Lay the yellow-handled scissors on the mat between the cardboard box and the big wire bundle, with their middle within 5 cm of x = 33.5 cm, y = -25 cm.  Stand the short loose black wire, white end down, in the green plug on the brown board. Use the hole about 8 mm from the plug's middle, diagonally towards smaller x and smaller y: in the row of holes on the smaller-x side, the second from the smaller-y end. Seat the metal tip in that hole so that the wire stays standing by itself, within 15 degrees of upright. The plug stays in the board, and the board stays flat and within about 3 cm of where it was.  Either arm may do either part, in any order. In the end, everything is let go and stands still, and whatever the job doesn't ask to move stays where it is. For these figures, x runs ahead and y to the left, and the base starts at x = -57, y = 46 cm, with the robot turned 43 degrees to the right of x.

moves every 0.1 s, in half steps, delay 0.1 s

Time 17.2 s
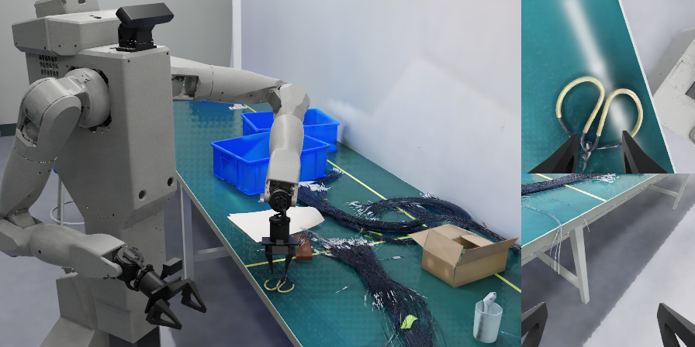C520 R458696550578537449446497416089e328684642 L510714636498599483400499504035e521617743 E500542

L508492502499530498500e496500509
L505500504499528498500
L497514518503526501500
L500506512501520502500e497504507
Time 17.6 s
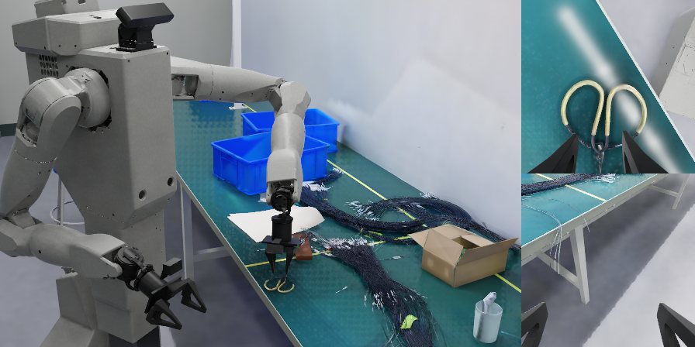C520 R458696550578537449446497416089e328684642 L509716638494599485404498527035e521615743 E500542

L510494496498514497500e494510509
L508498497499506498500
L497510511
L495508510e490518511
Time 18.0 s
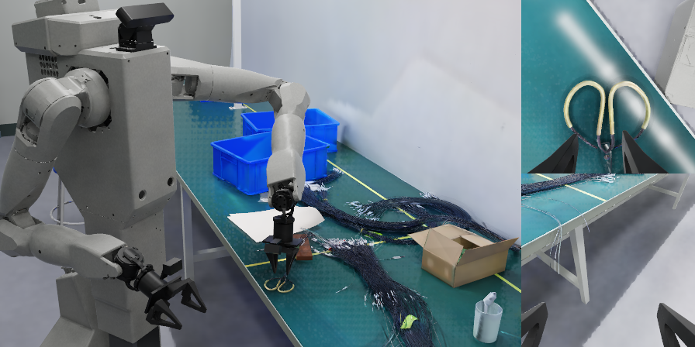C520 R458696550578537449446497416089e328684642 L512715636496598483406502533035e520616744 E500542

Le492514510
L500502504
L497506511
L504496502
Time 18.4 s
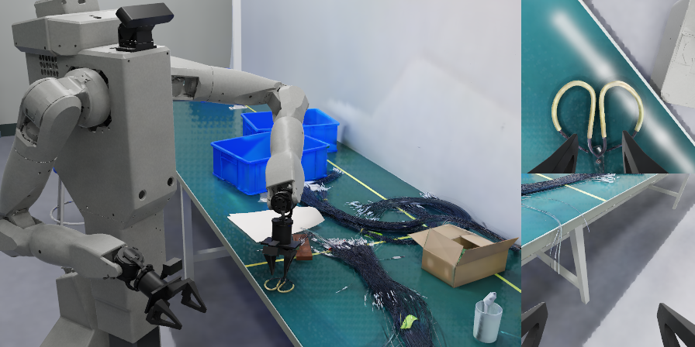C520 R458696550578537449446497416089e328684642 L510716637494598483406500534035e519619745 E500542

L503494501
L502498503
hold
hold
